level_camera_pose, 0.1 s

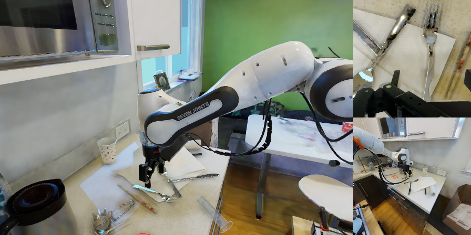R -82 488 613, 1 100 2, -46 2 -89, 87. Camera 556, 0 36 93, 100 0 0
R479622403501600502454502411087

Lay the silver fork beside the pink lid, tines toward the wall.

R479622403500600501454501411087
